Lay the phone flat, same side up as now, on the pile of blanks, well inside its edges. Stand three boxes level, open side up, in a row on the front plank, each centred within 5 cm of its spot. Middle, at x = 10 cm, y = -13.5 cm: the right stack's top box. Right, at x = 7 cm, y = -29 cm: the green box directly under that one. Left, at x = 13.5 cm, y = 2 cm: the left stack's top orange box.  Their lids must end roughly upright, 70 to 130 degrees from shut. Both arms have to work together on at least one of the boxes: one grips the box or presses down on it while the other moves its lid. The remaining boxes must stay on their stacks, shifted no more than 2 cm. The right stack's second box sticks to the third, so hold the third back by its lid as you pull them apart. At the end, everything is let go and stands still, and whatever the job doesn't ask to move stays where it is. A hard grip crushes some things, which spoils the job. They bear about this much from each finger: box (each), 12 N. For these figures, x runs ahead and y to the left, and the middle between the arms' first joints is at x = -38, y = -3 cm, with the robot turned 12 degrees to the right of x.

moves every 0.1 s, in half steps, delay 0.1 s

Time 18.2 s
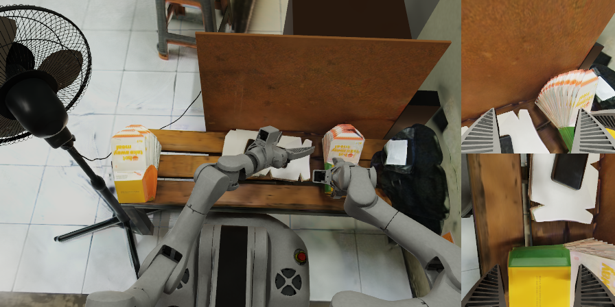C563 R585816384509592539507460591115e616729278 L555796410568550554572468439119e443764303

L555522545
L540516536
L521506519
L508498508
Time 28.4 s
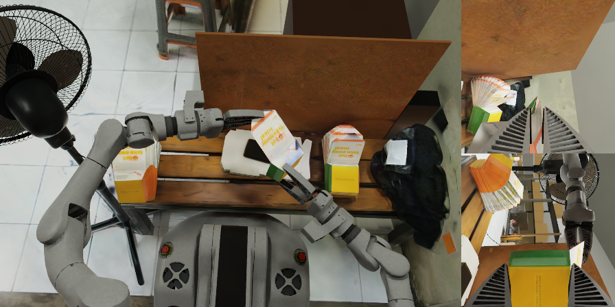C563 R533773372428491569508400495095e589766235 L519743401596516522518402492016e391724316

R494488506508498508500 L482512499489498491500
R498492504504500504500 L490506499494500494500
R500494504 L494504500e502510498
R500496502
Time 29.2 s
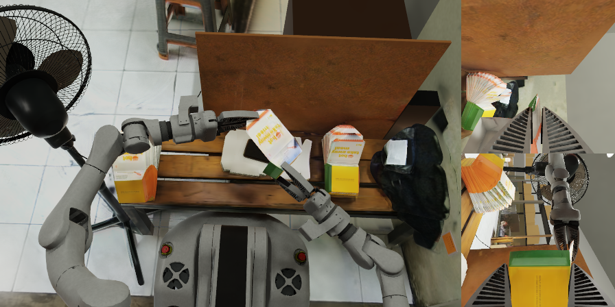C563 R532771372428484568513401491095e587768238 L516744401597511523511401498014e392728314

hold
hold
L500500500500500500491
L500500500500500500491
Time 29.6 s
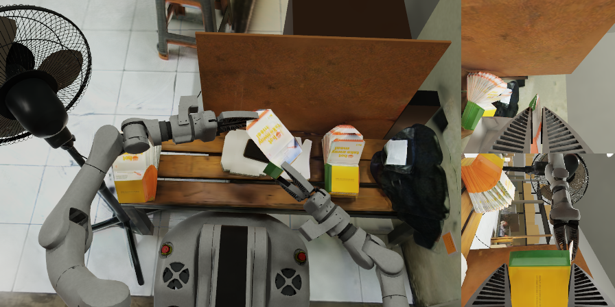C563 R532771372428484568513401491095e587768238 L516744401597511522512401498010e392728314

hold
hold
hold
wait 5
R500500500500500500526
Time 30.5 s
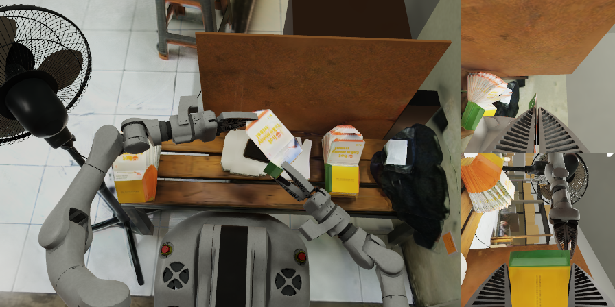C563 R532771372428484568513401491094e587768238 L516745401597511523512401498003e391728314

R500500500500500500526
R500500500500500500514
hold
hold
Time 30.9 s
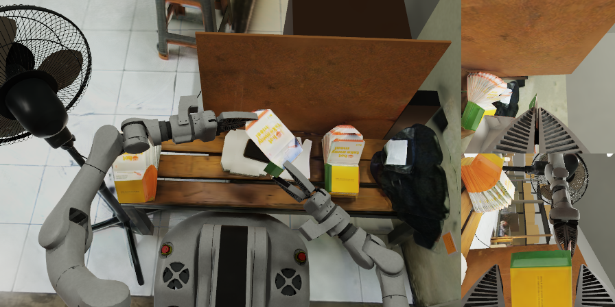C563 R532771372428484568513401491118e587768237 L516744401597511523512401498002e391728314

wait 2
R519504481
R538510464
R561530453488506497500
R577542452475512491500
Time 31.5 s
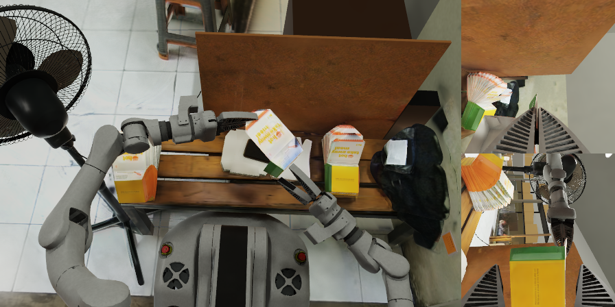C563 R538771369429484569513401491118e589765234 L516744401597511523512401498002e392727314

R567552474461520484500 L497510488510506505500
R556558501449526479500 L495520476521512509500
R549556511445530479500 L490532463535518514500
R549554511445530479500 L487540451543524518500
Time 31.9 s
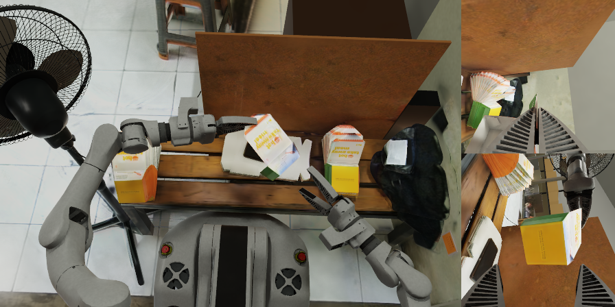C563 R553778368442513580502402517118e594757221 L515747398597513518516402487002e391727314

R551550513447530479500 L487544443545526520500
R553546515449530477500 L489542441545526520500
R553540519449530477500 L485542443547526519500
R556532527451530479500 L483544445547526519500
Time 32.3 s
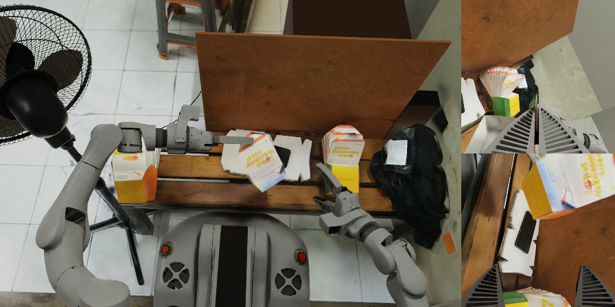C563 R565790371466553578496416555118e599751221 L512756386597522506522415452002e390726313

R554526531451530479500 L485546447547526519500e475474483
R558520535453532477500 L483546447549526519500
R564508541457530474500 L481538453551526519500
R575496550461530474500e537432694 L483540449549526519500
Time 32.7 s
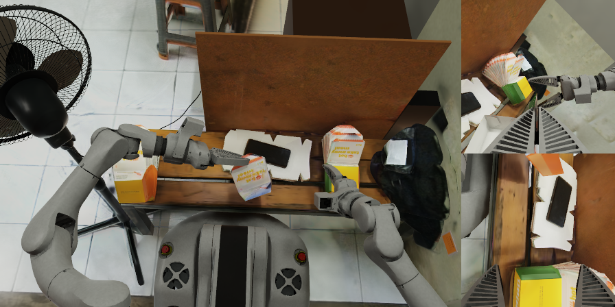C563 R574802372489583555500445583118e610747246 L509766375593535497520440423002e385722309

R571482550471526478500e511454660 L483544447549526519500
R565476550477524481500e506448640 L483546445549526519500
R547464545489516487500e507450594 L485552445547526519500
R532456542502510492500e511456551 L485558443545526520500
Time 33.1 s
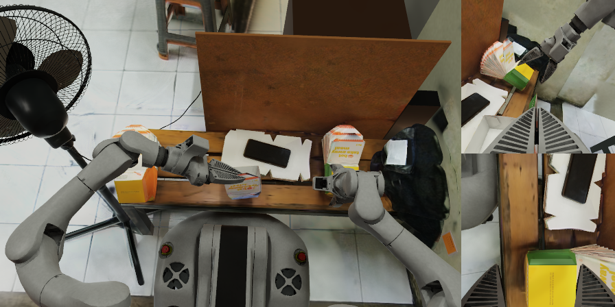C563 R582807374505593535506464593118e614739270 L506775365587550495510473404002e380719304

R516464529506504498500 L490572463529516512500
R507486512 L495584482512508505500e503538486
R502498502 L498568496e508540494
L504546496
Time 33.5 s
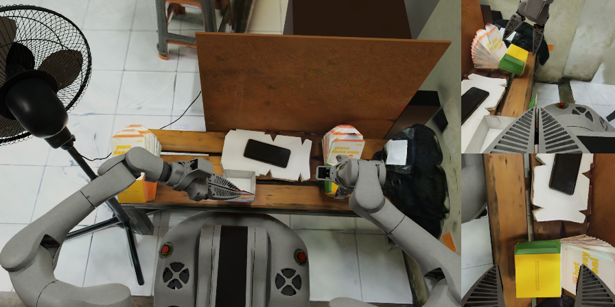C563 R585802379508593536508463593118e615734275 L504789359582558496502490400002e378721300

Re508482504 L502522500
Re506482504 L500508500
R509488510
hold
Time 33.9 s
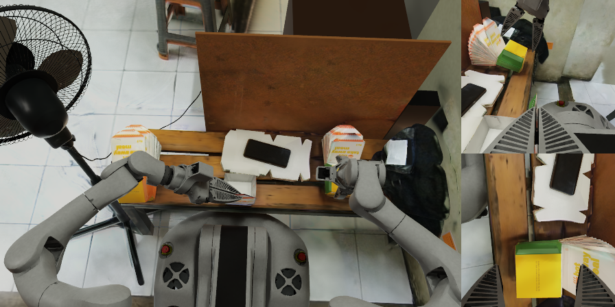C563 R585801379508593537507463592118e616732275 L504793358582557495502490401002e379724300

R500508494
R500506496
hold
hold
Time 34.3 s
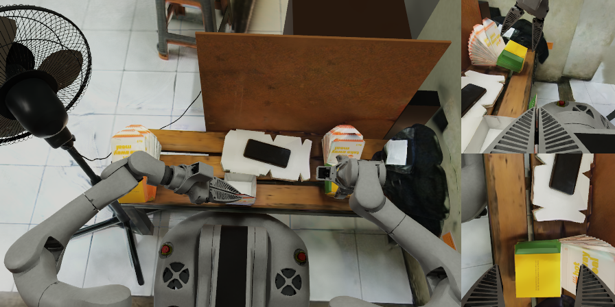C563 R585802379508593536507463593118e616732275 L504793358582557496501490401002e379724300

hold
hold
hold
L500502500500498500526
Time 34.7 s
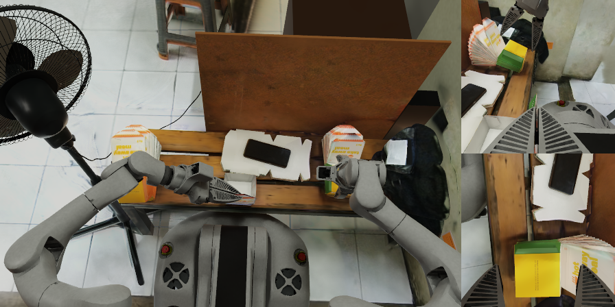C563 R585802379508593537507463593118e616732275 L504794358582557496501490400002e379724300

L500502500500500500526
L502498498500500498514
hold
hold
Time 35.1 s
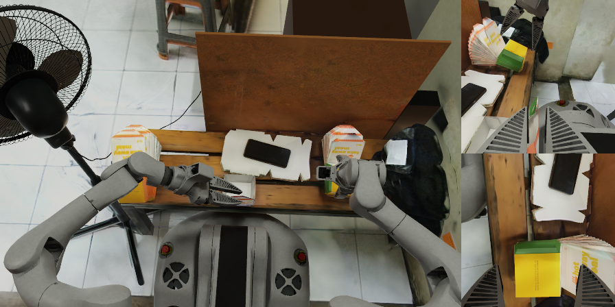C563 R585802379508593537508463593118e616732275 L504794358582557496502490400026e379724300

hold
hold
R500518506500500500496 L480484501
R503534510 L460468500
R503552516500498498500 L474458535496486498540
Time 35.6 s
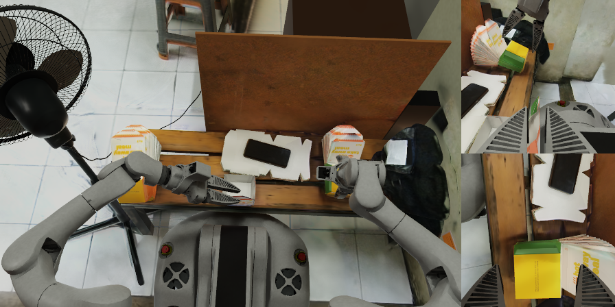C563 R585804380508593537508463592116e616733276 L502792359582557496502490400026e378722299

R503566516 L496454568492470496540
R501556512 L529462593490458495540
R501542510e494506506 L556470601490454493540
R500524504e500496506 L575480594487458491540e550572537
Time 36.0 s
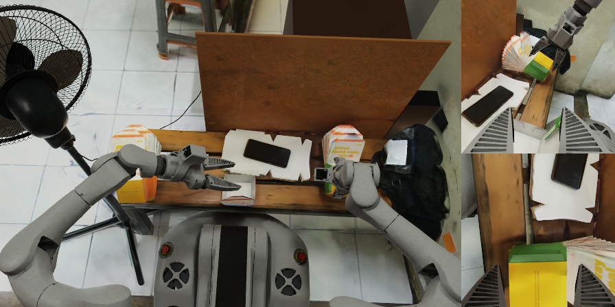C563 R586815382509593536507463593115e614737276 L503783375583554514526485405082e379722299

R501496510 L585486589489460491528e566586542
R502494506 L602510572488464493514
L614520562490470493505
L621528551492476492500
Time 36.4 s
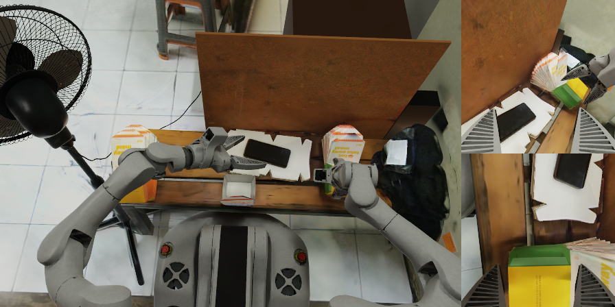C563 R586816383509593537507463593115e614737277 L519782395578551535552478417118e392737307

L623534545492480492500
L623536543494480494500
Re506488504 L621532551496478494500e627546523
Re506486504 L619532547496482494500e627534519
